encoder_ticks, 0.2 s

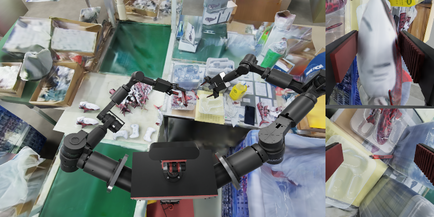R joints -20 16 30 -105 98 62 -67, 511 -257 258, 25 36 -90, 82 43 39, 84. L joints 25 94 -75 -46 -76 63 -32, 544 -108 198, -4 -87 -50, 1 -50 87, 48. Camera -179 30 1318, 47 0 -88, -3 -100 -2
1815,2231,2386,856,3163,2757,1287,84,2330,3116,1198,1526,1187,2767,1684,48

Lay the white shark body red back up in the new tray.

1759,2253,2440,867,3188,2753,1196,86,2330,3116,1198,1526,1187,2767,1684,42
